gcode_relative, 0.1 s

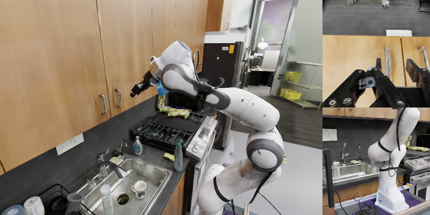R 438 -1 648, 74 4 -67, -5 100 1, 47. Camera -61 615 877, 46 -81 -36, -87 -49 0

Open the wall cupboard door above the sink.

G91 G1 X1.0 Y0.1 Z0.8 A0.1 B-0.1 C-0.1 S42.3
